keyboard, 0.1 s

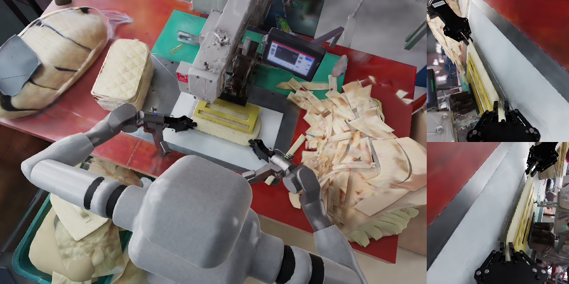R 151 1023 389, -50 53 69, -22 -84 49, 8. L -80 1024 466, 85 52 11, -49 85 -18, 12. Camera 1050, 0 93 36, 100 0 0

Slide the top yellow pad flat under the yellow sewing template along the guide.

R> d1 f1 w3 x2 L> d1 f1 w2 x3
